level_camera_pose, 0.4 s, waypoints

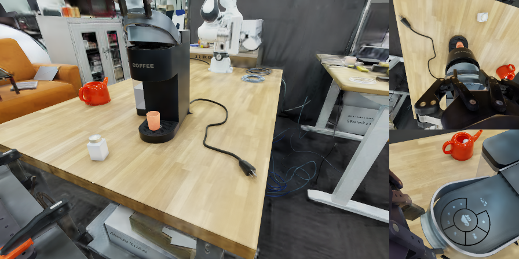R -129 -15 494, 4 96 27, -98 -1 19, 52. Camera 337, 1 50 87, 100 -2 0
R468496373504596527402499519052

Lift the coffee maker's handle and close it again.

R473477399500600498402500520012
